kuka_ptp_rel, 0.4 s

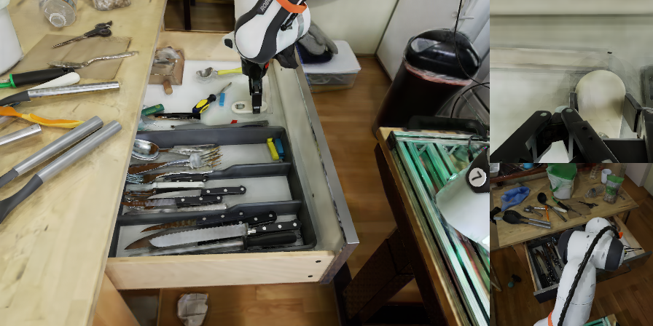R joints -31 40 -9 -113 4 148 -45, 434 -380 45, -11 0 -99, -5 100 1, 49. Camera 496 359 630, -4 -66 -75, -100 -1 6

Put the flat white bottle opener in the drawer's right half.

PTP_REL {A1 -0.23, A2 0.10, A3 0.16, A4 0.13, A5 0.30, A6 -0.14, A7 -0.17}
GRIP(8.4)
